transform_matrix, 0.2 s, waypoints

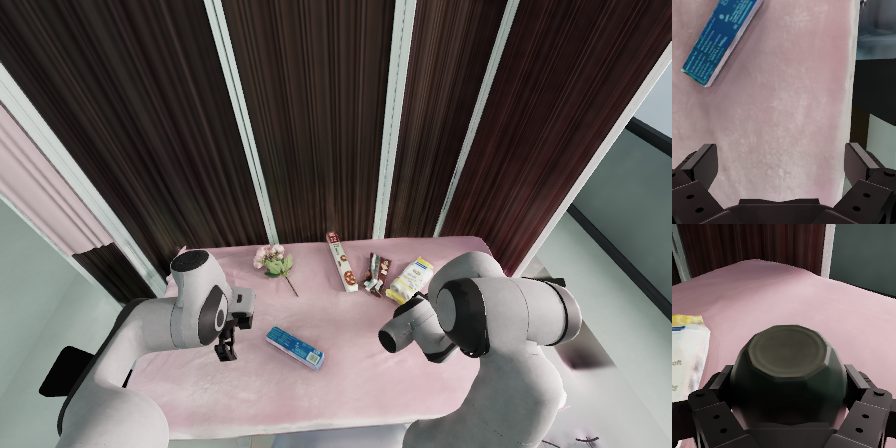R 484 -406 83, 54 -73 -41, -80 -60 1, 70. L 320 245 294, -5 -1 -100, -100 1 5, 85. Camera -49 -7 1075, 70 -5 -71, -9 -100 -2
right matrix: 0.252 -0.800 0.545 0.484 -0.325 -0.600 -0.731 -0.406 0.912 0.007 -0.411 0.083; gripper: 0.070
left matrix: -0.012 -0.999 -0.048 0.320 -1.000 0.013 -0.015 0.245 0.015 0.048 -0.999 0.294; gripper: 0.085

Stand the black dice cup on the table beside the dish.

right matrix: 0.252 -0.793 0.554 0.488 -0.322 -0.609 -0.725 -0.449 0.913 0.005 -0.409 0.082; gripper: 0.030
